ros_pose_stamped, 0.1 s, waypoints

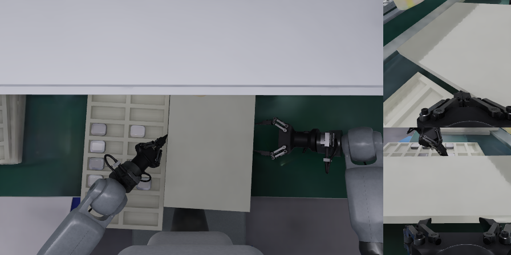R 310 -213 68, 5 83 -55, 100 -5 2, 86. L 316 77 53, 61 -51 -60, -75 -63 -22, 0. Camera 293 6 1058, 5 -1 -100, 0 -100 1
right_pose: {position: {x: 0.3102, y: -0.2127, z: 0.0679}, orientation: {x: -0.636, y: -0.609, z: -0.349, w: 0.321}}
right_gripper: {position: 0.0858}
left_pose: {position: {x: 0.3159, y: 0.0766, z: 0.0529}, orientation: {x: 0.789, y: -0.423, z: 0.436, w: 0.092}}
left_gripper: {position: 0.0000}

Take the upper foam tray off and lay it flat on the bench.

right_pose: {position: {x: 0.3045, y: -0.2345, z: 0.0623}, orientation: {x: -0.626, y: -0.600, z: -0.360, w: 0.344}}
right_gripper: {position: 0.0851}
left_pose: {position: {x: 0.3108, y: 0.0322, z: 0.0614}, orientation: {x: 0.782, y: -0.422, z: 0.445, w: 0.110}}
